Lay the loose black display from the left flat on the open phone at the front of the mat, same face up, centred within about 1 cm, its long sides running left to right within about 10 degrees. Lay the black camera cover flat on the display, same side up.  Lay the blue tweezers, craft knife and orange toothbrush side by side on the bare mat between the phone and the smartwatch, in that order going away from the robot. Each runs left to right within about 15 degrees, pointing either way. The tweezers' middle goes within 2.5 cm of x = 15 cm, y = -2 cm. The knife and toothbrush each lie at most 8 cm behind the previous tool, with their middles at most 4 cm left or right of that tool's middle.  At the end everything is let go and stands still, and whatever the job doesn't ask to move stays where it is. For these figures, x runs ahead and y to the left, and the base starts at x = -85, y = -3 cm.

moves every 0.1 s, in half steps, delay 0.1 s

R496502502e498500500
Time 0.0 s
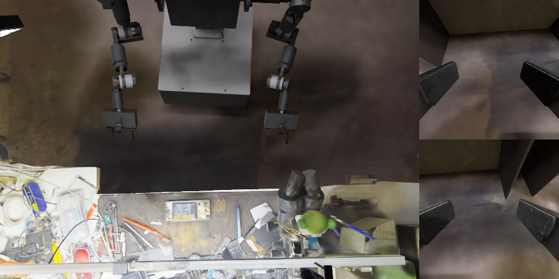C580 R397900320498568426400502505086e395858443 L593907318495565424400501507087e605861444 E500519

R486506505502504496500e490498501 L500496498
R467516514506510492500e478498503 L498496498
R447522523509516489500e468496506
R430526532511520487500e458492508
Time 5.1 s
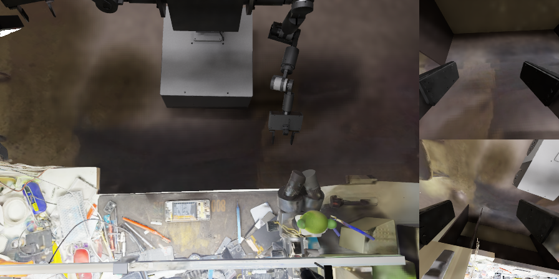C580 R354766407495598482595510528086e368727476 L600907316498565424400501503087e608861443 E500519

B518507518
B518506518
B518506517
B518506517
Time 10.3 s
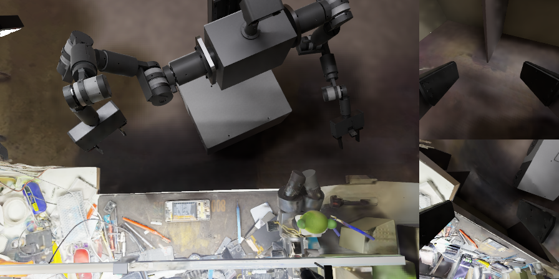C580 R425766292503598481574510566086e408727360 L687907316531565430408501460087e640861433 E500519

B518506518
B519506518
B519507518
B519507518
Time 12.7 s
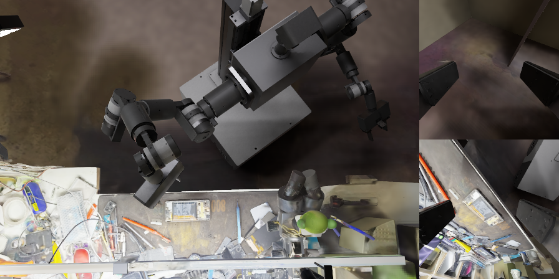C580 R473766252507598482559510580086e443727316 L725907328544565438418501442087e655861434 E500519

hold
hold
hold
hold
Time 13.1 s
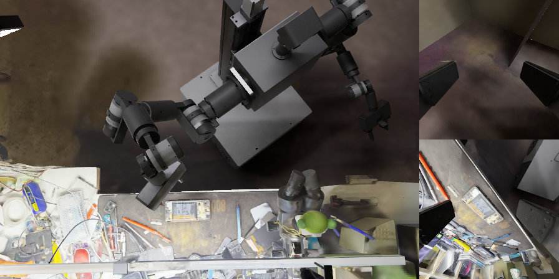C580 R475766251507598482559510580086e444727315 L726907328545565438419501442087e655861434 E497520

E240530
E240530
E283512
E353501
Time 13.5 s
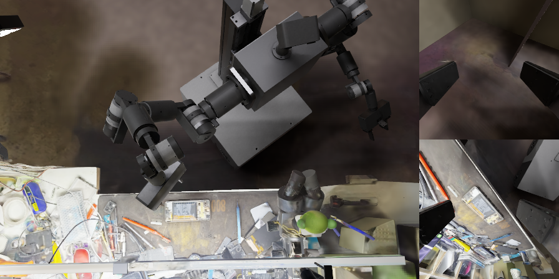C580 R475766251507598482559510580086e444727315 L726907328545565438419501442087e655861434 E474525

E424501
E480500
hold
hold
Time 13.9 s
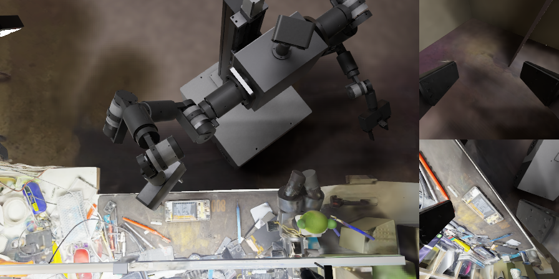C580 R475766251507598482559510580086e444727315 L726907328545565438419501442087e655861434 E448525

R492506488499496498493
R482514474499494498493
R463526450500490500475
R450536431502484499476
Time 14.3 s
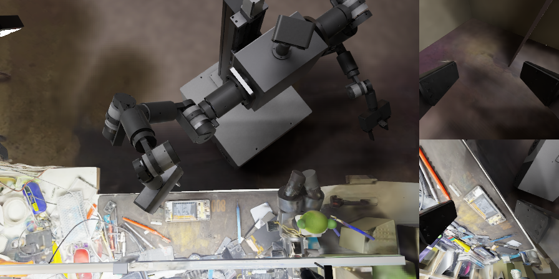C580 R472768247508598483556510583072e442729312 L726907328545565438419501442087e655861434 E448525

R443542420502484499467
R441546415502482499474
R443546420502484499484
R446548426502488499490
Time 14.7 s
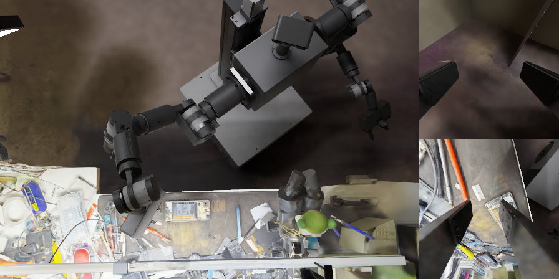C580 R460777230511598485544509589032e440733300 L726907328545565438419501442087e655861434 E448525

R462536446502492499500
R476524465502494499500
R489510482
R496504495
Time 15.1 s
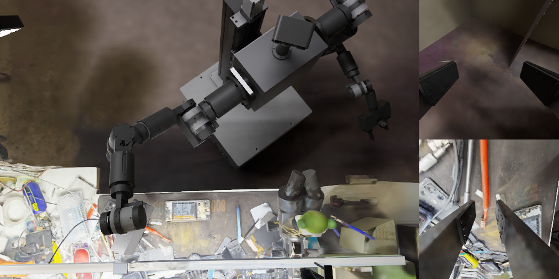C580 R453783220512598487538508592026e441735291 L726907328545565438419501442087e655861434 E448525

hold
hold
R498518501500504500500
R498536499500510500500
R498540499500506500500
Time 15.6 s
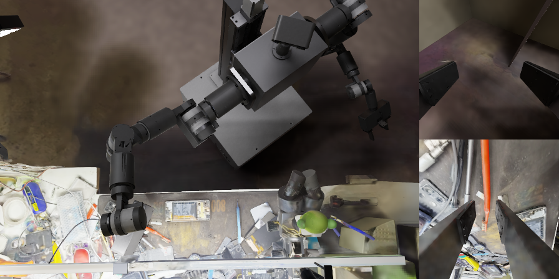C580 R453786219512598486540508591026e440737291 L726907328545565438419501442087e655861434 E448525

R498538499
R500528500
R500520500
R500510500499502498474
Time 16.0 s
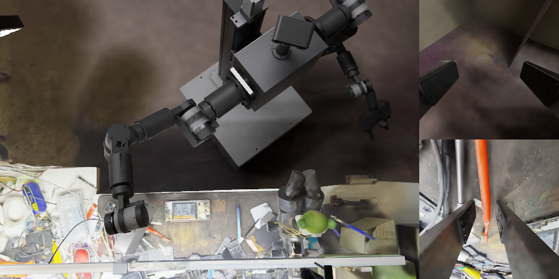C580 R452793219511598486541508591026e437740292 L726907328545565438419501442087e655861434 E448525

R500504500499502498474
R500500500500500500492
R500500500500500500492
R500500500500500500492
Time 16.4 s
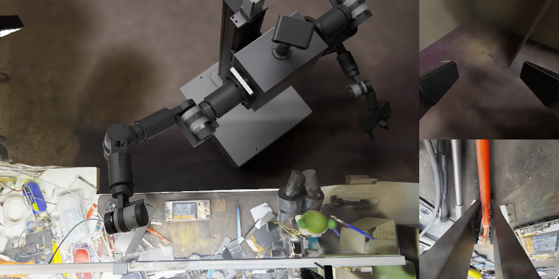C580 R452794219512598486542508590008e436741292 L726907328545565438419501442087e655861434 E448525

hold
R504484499
R508468498
R534464495497498503492
R560468492493498504492
R587482478493486504492
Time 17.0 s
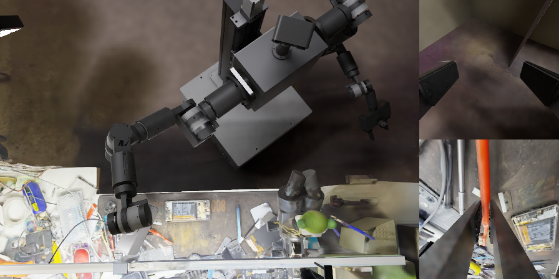C580 R457788218511598484542510590008e440737291 L726907328545565438419501442087e655861434 E448525

R605494467493476504492
R603506461494468502492
R598512456498462501492
R570512466500472500492
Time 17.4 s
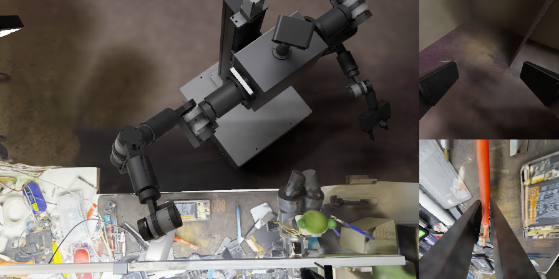C580 R478787211513597482523515596008e448731287 L726907328545565438419501442087e655861434 E448525

R544510478500482500492
R522504490500490500492
R506502498
hold
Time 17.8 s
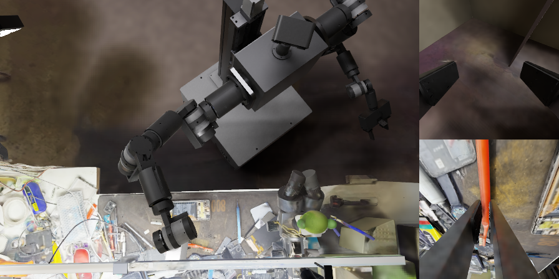C580 R488789207515598484511515598008e455730281 L726907329545565439419501441087e655861434 E448525

hold
R500510500501496502492
R500522500501490502492
R500522500500492500492
R500516500
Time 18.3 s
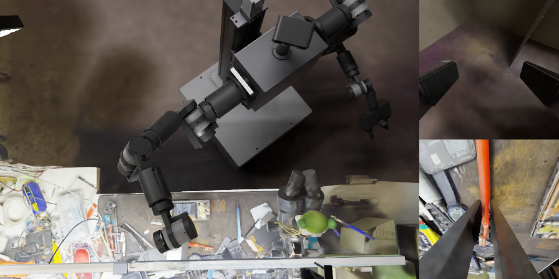C580 R488791207515598484507515599008e454730280 L726907329545565439419501441087e655861434 E448525

R500508500500500500514
R500502500500500500512
hold
hold
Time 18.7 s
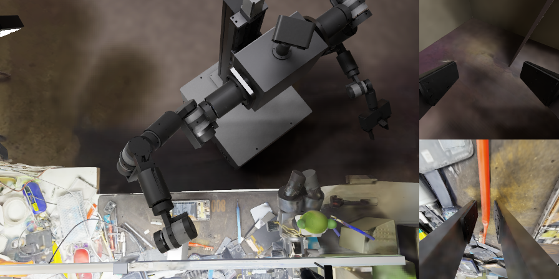C580 R488793207515598485506515599020e454731280 L726907329545565439419501441087e655861434 E448525

hold
hold
R502482499
R502462501
R517458510501518498500
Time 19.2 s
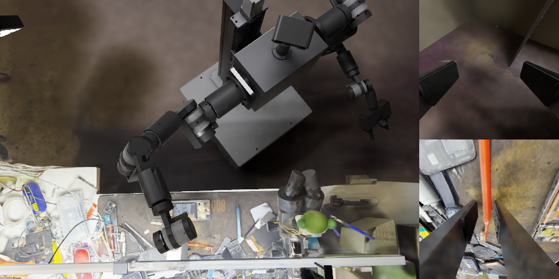C580 R488790207515598484506515599020e455730281 L726907329545565439419501441087e655861434 E448525

R532462518501536498500
R549472528501556496500
R561482535500572492500
R573492540501576487500
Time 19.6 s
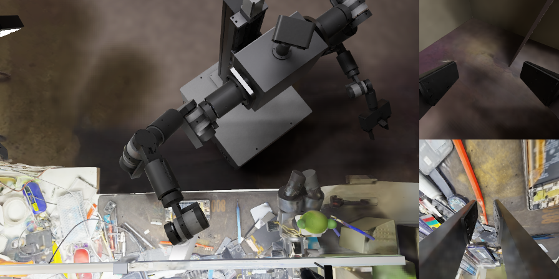C580 R496784211513597481540513591020e460724285 L726907329545565439419501441087e655861434 E448525

R582498544504576484500
R593504543505576482500
R598508542503576481500
R594510534500572484500
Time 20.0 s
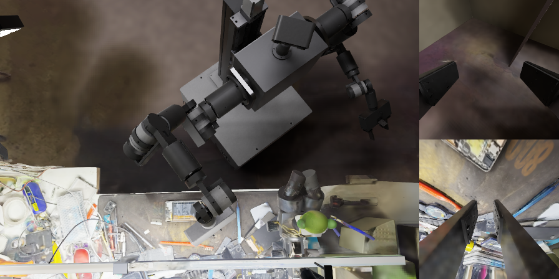C580 R514784220512596476586502552020e469717295 L726907329545565439419501441087e655861434 E448525

R592510527499570488500
R569508517500552494500
R545506513499534498500e537494500
R521504507499516498500e506500492
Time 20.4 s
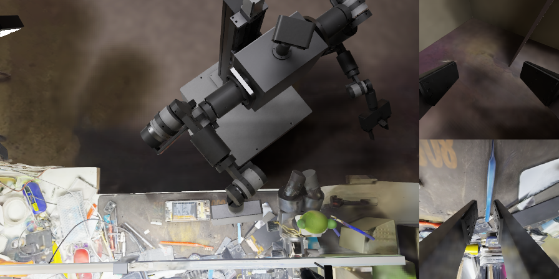C580 R531786226508595471599494509020e484711302 L726907329545565439419501441087e655861434 E448525

R506502500
hold
hold
hold
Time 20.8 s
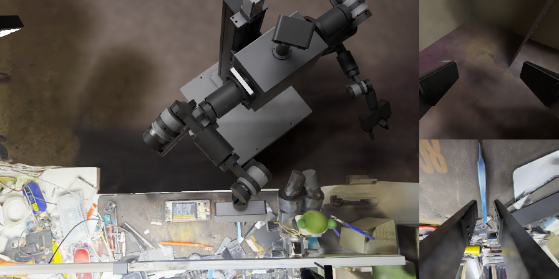C580 R533786226507595471600494505020e485711302 L726907329545565439419501441087e655861434 E448525

R497514505501502502500
R496526507502502501500
R498528507
R499526504504502499500e485506481
R499522502e482506478
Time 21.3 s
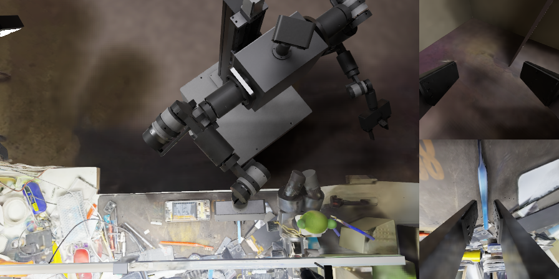C580 R532791227507596472600494504020e485712301 L726907329545565439419501441087e655861434 E448525

R499516502
R501508502501498502480
R500502500501500502480
R500500500500500500491
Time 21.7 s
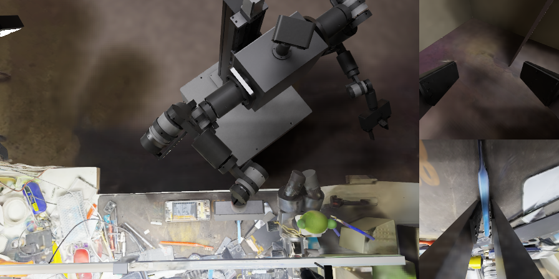C580 R532794228507596473600494503010e483712299 L726907329545565439419501441087e655861434 E448525

R500500500500500500491e492502494
R500500500500500500491
hold
hold
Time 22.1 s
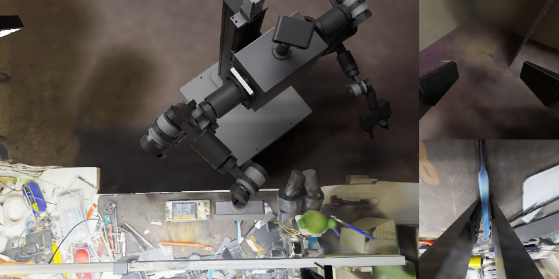C580 R532794227507596473600494503009e482712298 L726907329545565439419501441087e655861434 E448525

hold
R498484499500498500491
R497466497500494500491
R488468495500472500491
R480472495502452501491
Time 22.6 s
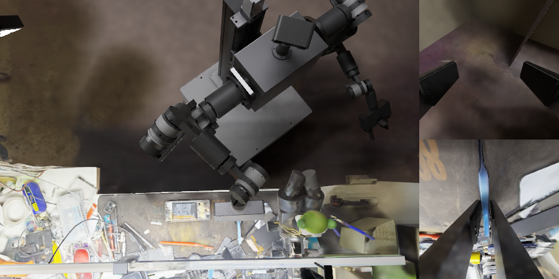C580 R531790227508596474599495510009e480713297 L726907329545565439419501441087e655861434 E448525

R464480491502436501491
R454486490501424502491
R434492487501422504491
R416496481499422504491
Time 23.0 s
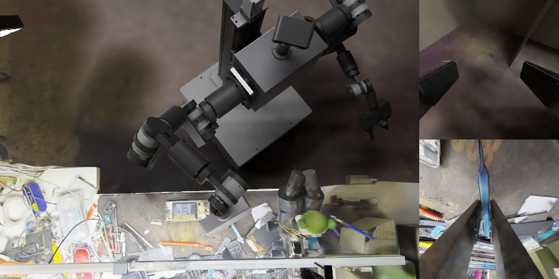C580 R523785225517597481581497558009e466719291 L726907329545565439419501441087e655861434 E448525

R411502485499422502491
R405506484499422502491
R414512488499426502491
R423518492499430502491
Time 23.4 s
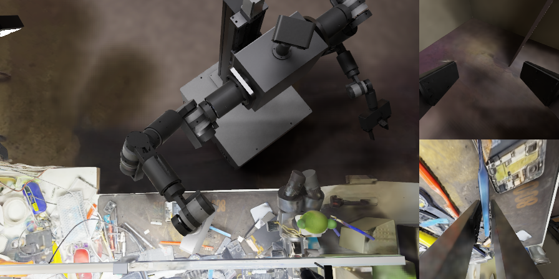C580 R504786222522597492533500594009e453729283 L726907329545565439419501441087e655861434 E448525

R445514494500450500491
R464510495500468500491
R483506498500484500491
R496502499
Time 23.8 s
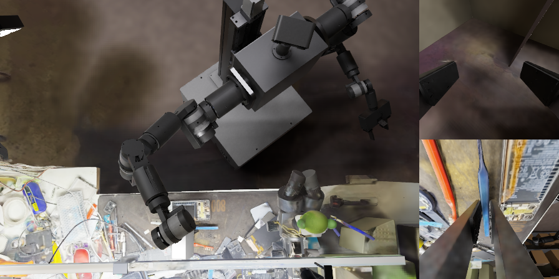C580 R494788221523597499499501600009e450734279 L726907329545565439419501441087e655861434 E448525

hold
hold
hold
R498516501
R498530501500504500491
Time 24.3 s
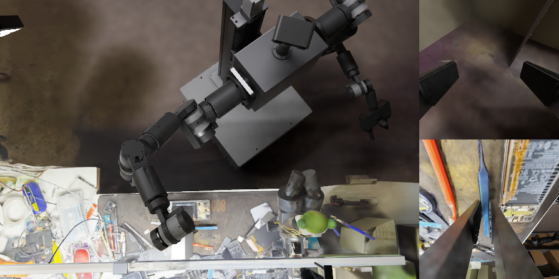C580 R494789221523597500498501600009e449734279 L726907329545565439419501441087e655861434 E448525

R498526501
R500520500
R500510500500500500514
R500502500500500500507
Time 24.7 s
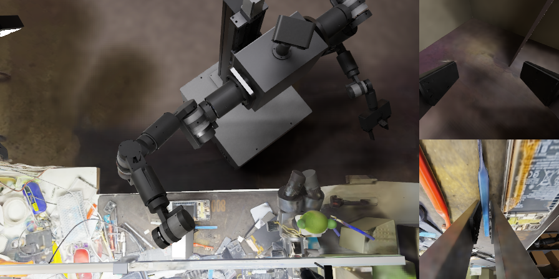C580 R493794221523597500500500600013e447736279 L726907329545565439419501441087e655861434 E448525

hold
hold
hold
hold
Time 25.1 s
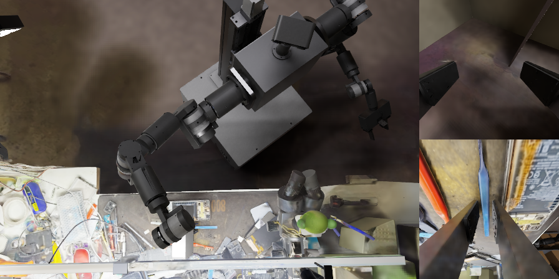C580 R493794221523597500500500600016e447736279 L726907329545565439419501441087e655861434 E448525

R498478499
R496456499
R469454492494518502500
R444458484488536501500
R408474473482552503500
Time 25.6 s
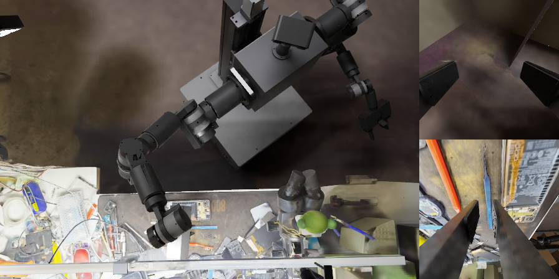C580 R489786219522597495509503600016e447735281 L726907329545565439419501441087e655861434 E448525

R382492464481564505500
R373502458485560506500
R376506457489552507500
R408506467495538505500
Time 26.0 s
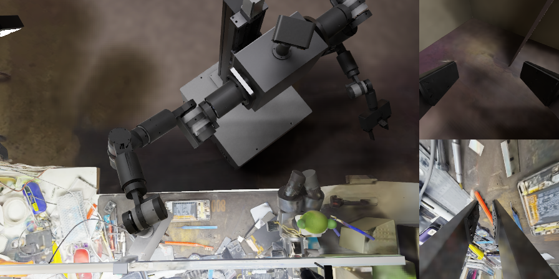C580 R464784212511596475550516585016e439739289 L726907329545565438419501441087e655861434 E448525

R438504478499524502500
R472502489501510502500
R493502498
hold
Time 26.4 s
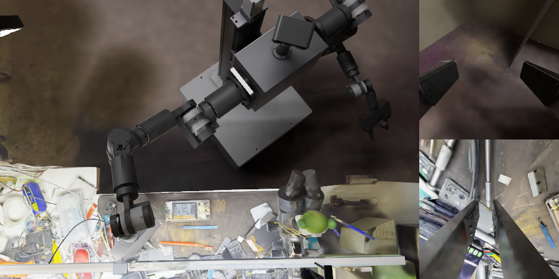C580 R453785208505596473562518576016e438740288 L726907329545565438419501441087e655861434 E448525

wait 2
R499514502
R497530505504500499500
R497534505
R499532502504500499500
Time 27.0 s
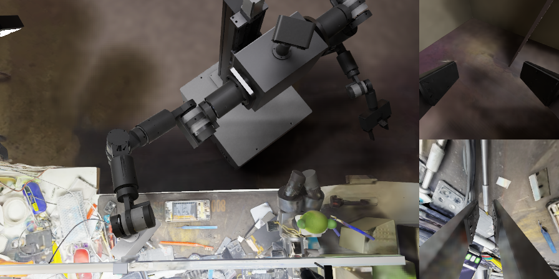C580 R453789208506597474562517577016e437742288 L726907329545565438419501441087e655861434 E448525

R499524502
R499518502
R498508501500500500483
R500502500502500499483
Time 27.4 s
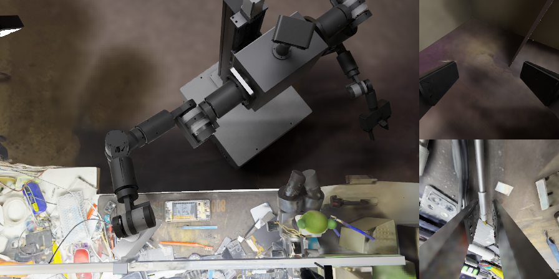C580 R452794209506597476562516577012e435745288 L726907329545565438419501441087e655861434 E448525

R500500500500500500492
R500500500500500500492
R500500500500500500492
hold
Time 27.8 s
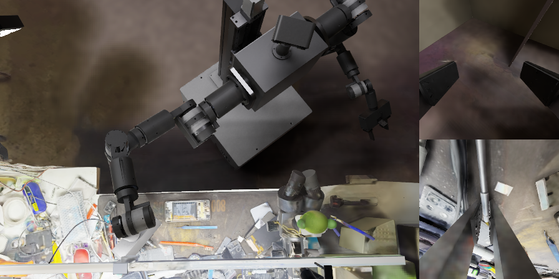C580 R452794209506597476562515577008e435744288 L726907329545565438419501441087e655861434 E448525

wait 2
R501480502
R502458501
R516450506
R530448511
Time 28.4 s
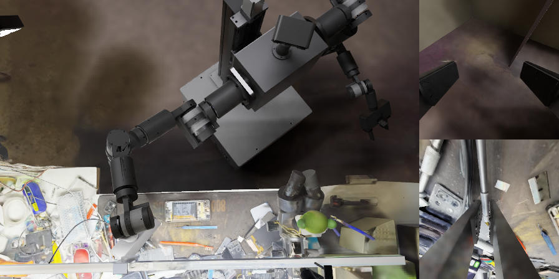C580 R453788209506597476562515577008e437741288 L726907329545565438419501441087e655861434 E448525

R565468519500494500492
R598486525500490500492
R615502518500464500492
R623510510503440503492
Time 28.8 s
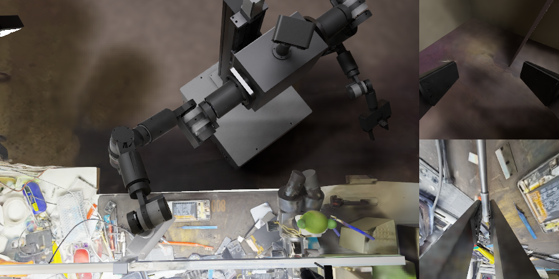C580 R469783213508597477556515582008e442736288 L726907329545565438419501442087e655861434 E448525

R621520502504436505492
R616524499501436504492
R585520499501452502492
R553516498501472502492
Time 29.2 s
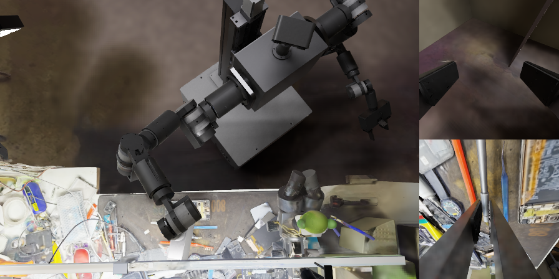C580 R493787214515597483514515598008e450732283 L726907329545565438419501442087e655861434 E448525

R526508497501486502492
R506502500
hold
hold
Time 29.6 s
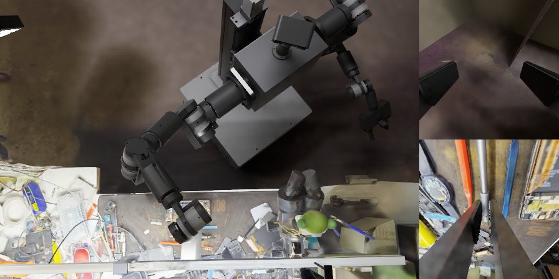C580 R499789213516598485504514599008e453731280 L726907329545565438419501441087e655861434 E448525

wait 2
R500514500500502500492
R499528498500504500492
R499528498
R500522500
R500512500500500500514
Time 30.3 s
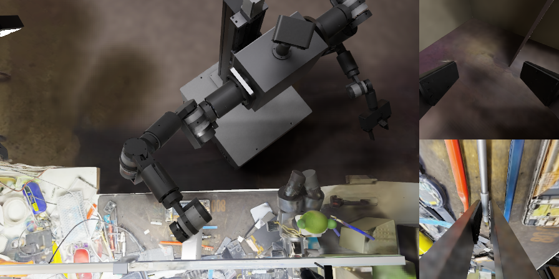C580 R499793213515598485505514599008e452732280 L726907329545565438419501441087e655861434 E448525

hold
R500500500500500500496
R500500500500500500490
hold
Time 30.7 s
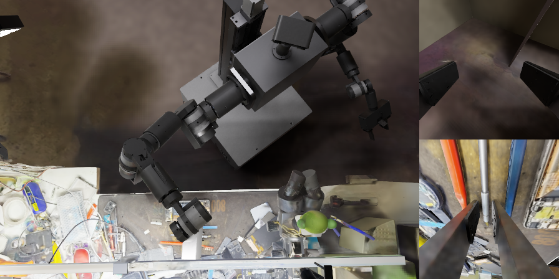C580 R499794213515598485505514599014e451733280 L726907329545565438419501441087e655861434 E448525

hold
hold
R504478501
R508458500
R542456501501500487516
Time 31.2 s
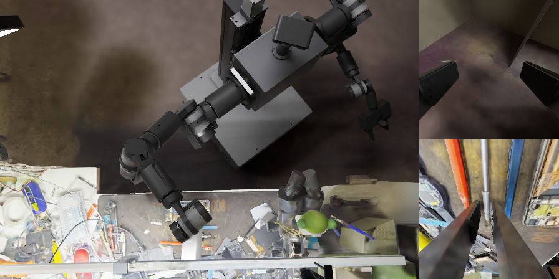C580 R499791213515598485506515599012e452732280 L726907329545565438419501441087e655861434 E448525

R573458501504500476516
R606472500504502468527
R629484500502504462523
R635492500502506462521
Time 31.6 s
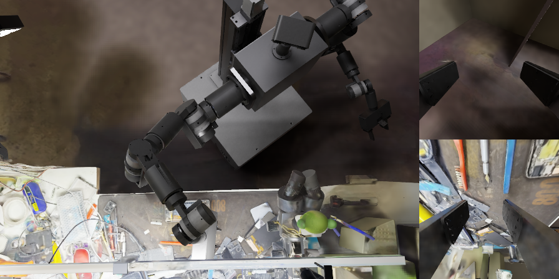C580 R517784213534593486509511599048e456730278 L726907329545565438419501441087e655861434 E448525

R636496498501506465515
R632502497503504466508
R626504497505502465500
R597504498503500472500
